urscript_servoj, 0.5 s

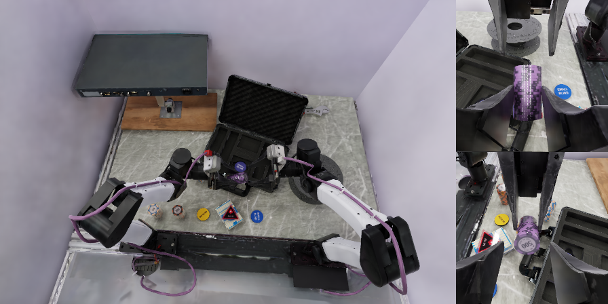R joints 23 76 38 12 -68 -26, 226 -45 195, -5 98 -16, 100 6 2, 61. L joints -29 85 26 53 58 4, 223 16 165, 3 -100 -5, -100 -4 2, 38. Camera -86 30 956, 46 1 -89, 6 -100 2
servoj([0.3986, 1.3320, 0.6710, 0.2014, -1.1873, -0.4461]) # right
rq_move(75) # right
servoj([-0.5145, 1.4874, 0.4557, 0.9209, 1.0198, 0.0748]) # left
rq_move(143) # left

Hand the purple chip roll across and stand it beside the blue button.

servoj([0.4860, 1.4220, 0.6048, 0.4249, -1.0774, -0.3358]) # right
rq_move(73) # right
servoj([-0.5145, 1.4860, 0.4557, 0.9209, 1.0155, 0.0748]) # left
rq_move(181) # left
